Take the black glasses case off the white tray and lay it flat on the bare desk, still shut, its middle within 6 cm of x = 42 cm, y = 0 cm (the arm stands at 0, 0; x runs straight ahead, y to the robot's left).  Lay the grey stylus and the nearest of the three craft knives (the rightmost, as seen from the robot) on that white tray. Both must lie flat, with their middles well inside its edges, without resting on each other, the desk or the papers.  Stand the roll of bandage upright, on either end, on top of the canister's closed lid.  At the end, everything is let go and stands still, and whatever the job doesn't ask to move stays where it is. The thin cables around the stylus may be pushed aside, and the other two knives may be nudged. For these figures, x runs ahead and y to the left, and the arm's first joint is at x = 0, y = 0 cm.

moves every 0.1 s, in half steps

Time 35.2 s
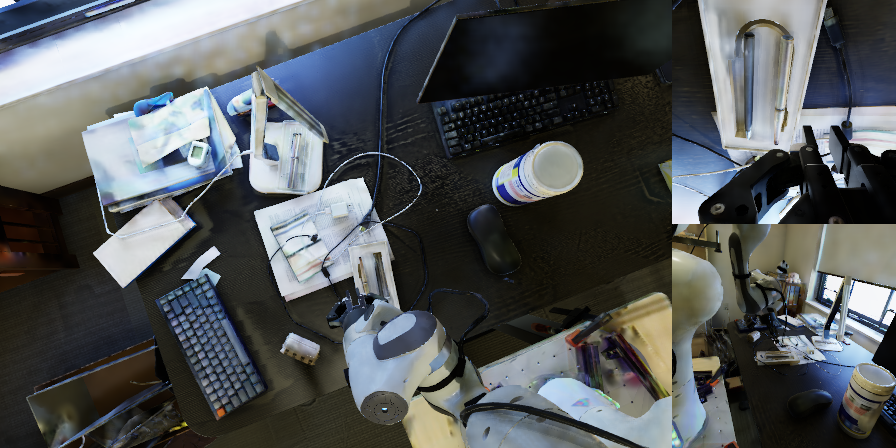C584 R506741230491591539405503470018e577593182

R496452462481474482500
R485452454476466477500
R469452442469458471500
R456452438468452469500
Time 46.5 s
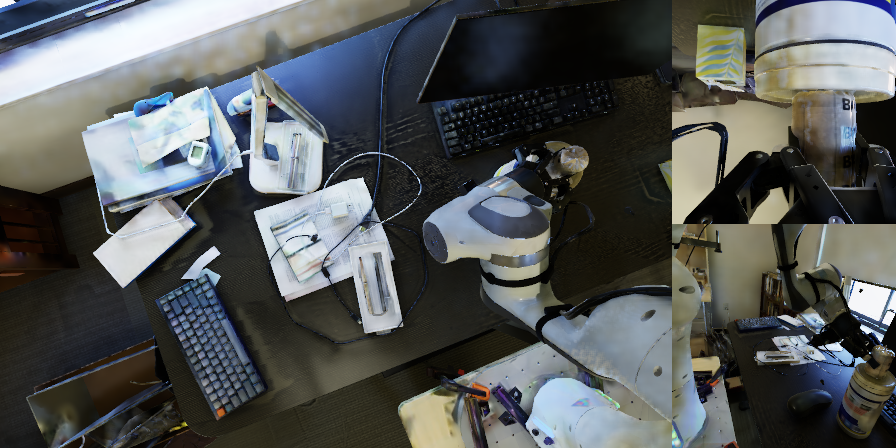C584 R608699296581537545451500587042e599587197

hold
hold
hold
hold
R500498500500502500540
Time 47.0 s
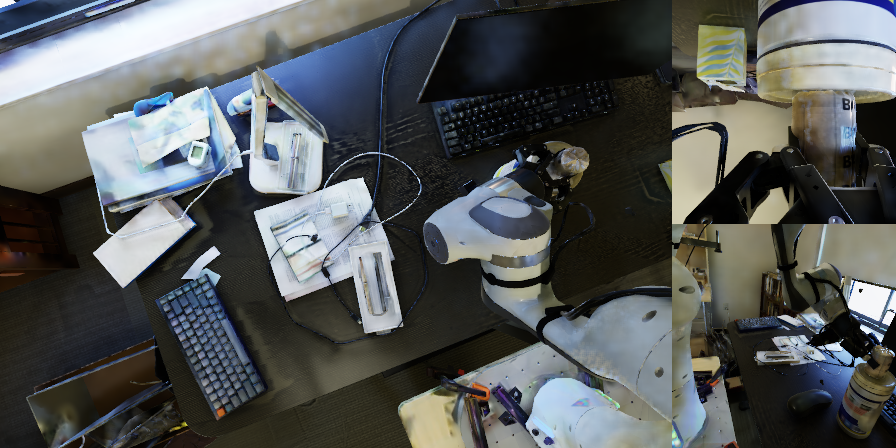C584 R608699296581537545451500587042e599587197

R500498500500502500540
R500498500500502500540
R500498500500502500539
R485490493500502500530
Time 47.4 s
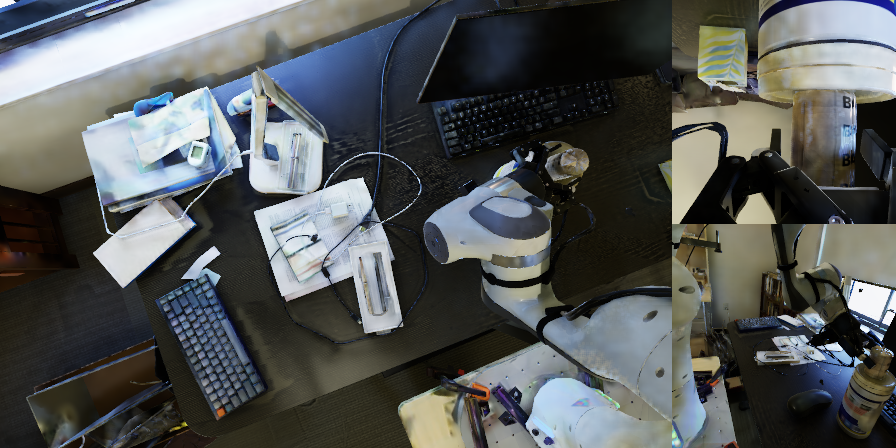C584 R608699295581538544452500588072e599587196

R470482486500500500521
R446468474500500498512
R430454465
R417440456
